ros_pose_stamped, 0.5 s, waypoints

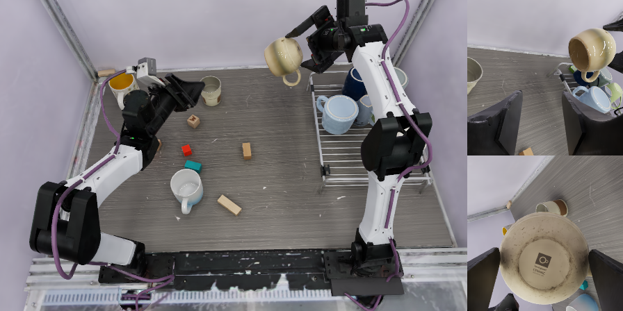R 537 -160 285, 69 40 -61, -39 -50 -77, 89. L 419 128 285, 88 -48 2, -40 -71 58, 42. Camera -178 0 942, 50 3 -87, -1 -100 -5
right_pose: {position: {x: 0.5371, y: -0.1601, z: 0.2849}, orientation: {x: -0.825, y: 0.352, z: -0.264, w: 0.355}}
right_gripper: {position: 0.0892}
left_pose: {position: {x: 0.4190, y: 0.1281, z: 0.2853}, orientation: {x: 0.698, y: 0.042, z: 0.607, w: 0.377}}
left_gripper: {position: 0.0420}

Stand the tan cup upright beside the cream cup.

right_pose: {position: {x: 0.5245, y: -0.1360, z: 0.3386}, orientation: {x: -0.777, y: 0.344, z: -0.238, w: 0.470}}
right_gripper: {position: 0.0487}
left_pose: {position: {x: 0.3862, y: 0.0831, z: 0.3036}, orientation: {x: 0.624, y: 0.056, z: 0.644, w: 0.439}}
